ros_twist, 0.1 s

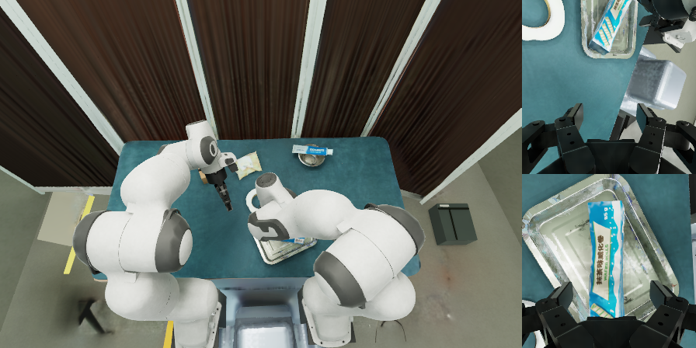R 275 -86 94, -17 -16 -97, -98 12 15, 85. L 342 115 212, -55 -23 -80, -74 -31 60, 61. Camera -91 -10 1191, 49 -1 -87, -4 -100 -1

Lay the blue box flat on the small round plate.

right_twist: {linear: {x: -0.025, y: -0.022, z: -0.127}, angular: {x: 0.00, y: 0.00, z: 0.00}}
right_gripper: {position: 0.085}
left_twist: {linear: {x: 0.000, y: 0.000, z: 0.000}, angular: {x: 0.00, y: 0.00, z: 0.00}}
left_gripper: {position: 0.061}
